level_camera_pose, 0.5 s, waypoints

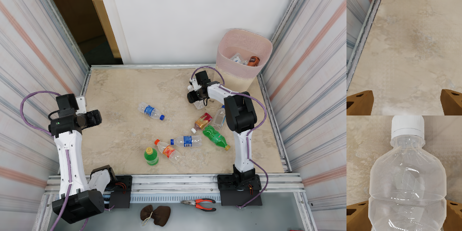R 127 929 657, -19 88 43, 91 0 42, 60. L -379 725 394, -17 83 53, 95 0 30, 63. Camera 962, -1 87 49, 100 1 0
R532732414481588543591500542060 L405681349483583553595500530063

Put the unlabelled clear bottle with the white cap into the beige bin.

R534725411481588543591500541055 L405681349483583554595500530064
